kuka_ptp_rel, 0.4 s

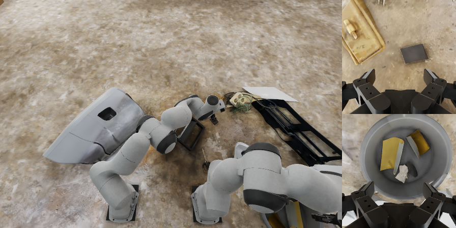R joints -100 -3 -7 -123 11 116 23, -114 -758 287, 19 1 -98, -1 100 1, 85. L joints -45 52 -3 -75 13 147 -29, 572 -334 97, 30 -19 -94, -92 -33 -23, 85. Camera -167 -16 1246, 54 -1 -84, 2 -100 2

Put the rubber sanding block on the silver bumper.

R: GRIP(84.8)
L: PTP_REL {A1 -0.11, A2 1.59, A3 -1.25, A4 3.85, A5 -5.14, A6 -5.58, A7 -7.13}
L: GRIP(84.7)
